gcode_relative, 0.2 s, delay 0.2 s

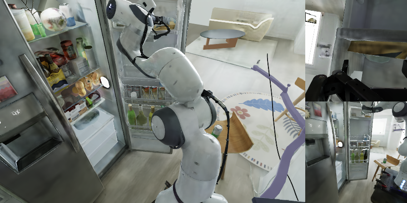R 627 -393 1504, 21 -91 -35, 95 28 -16, 84. Camera -66 218 1762, 59 -46 -66, -62 -78 -1

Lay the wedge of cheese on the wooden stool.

G91 G1 X0.9 Y-0.3 Z-0.2 A0.2 B-0.1 C0.1 S84.3
